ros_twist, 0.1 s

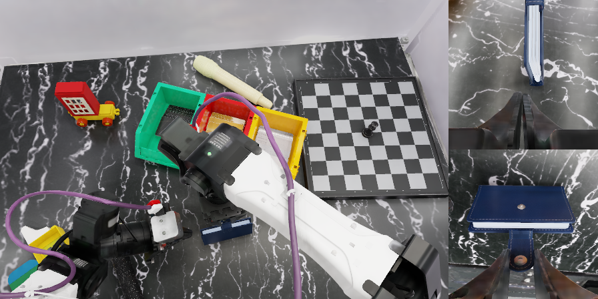R 276 -14 123, 8 0 -100, 18 -98 2, 20. L 259 63 63, 17 -90 -41, -98 -19 1, 0. Camera 133 -8 753, 40 -2 -91, -7 -100 -1

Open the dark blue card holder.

right_twist: {linear: {x: 0.030, y: 0.004, z: -0.004}, angular: {x: -0.01, y: 0.06, z: 0.00}}
right_gripper: {position: 0.008}
left_twist: {linear: {x: 0.000, y: 0.000, z: 0.000}, angular: {x: 0.00, y: 0.00, z: 0.00}}
left_gripper: {position: 0.000}
